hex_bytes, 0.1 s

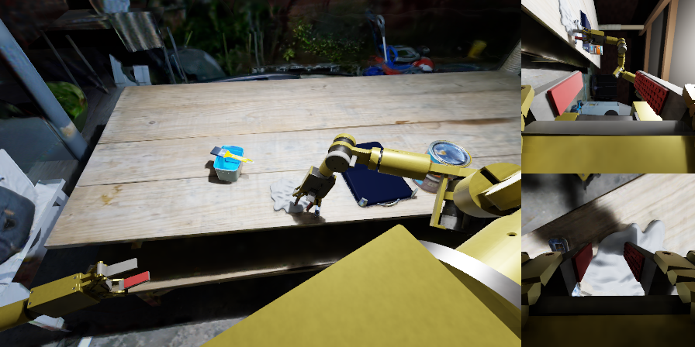R 162 828 543, -22 97 4, -92 -22 32, 44. L -283 589 204, 93 1 36, 1 -100 1, 72. Base. Head -30 48. Camera 866, 0 76 65, 100 0 0

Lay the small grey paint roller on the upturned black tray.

73673F7B38B87A47C67228008008008008008001C7800800800800800
